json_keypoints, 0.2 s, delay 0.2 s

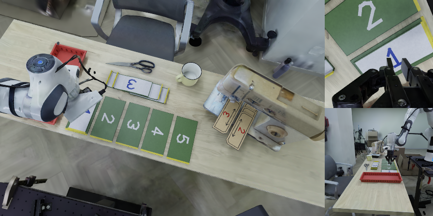R 518 90 102, 0 0 -100, -82 57 0, 22. Camera 302 -248 910, 34 1 -94, 21 -98 6
{"arm": {"points": [517.8, 90.9, 221.7, 535.3, 78.5, 101.8, 500.9, 102.3, 101.6]}}

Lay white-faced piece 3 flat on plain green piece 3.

{"arm": {"points": [574.7, 78.2, 254.9, 587.5, 60.9, 135.0, 561.1, 94.3, 134.9]}}
